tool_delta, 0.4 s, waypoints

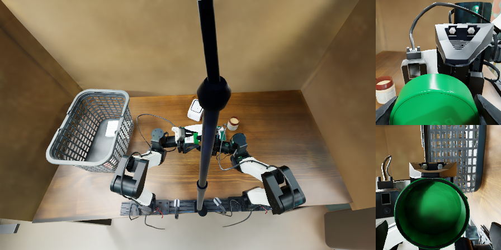R 42 773 380, -98 2 21, 1 100 -4, 102. L 25 764 397, 100 -3 8, 8 -1 -100, 66. Camera 993, -2 85 53, 100 2 0

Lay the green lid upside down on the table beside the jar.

R515493517502505497494 L499500500500499500459
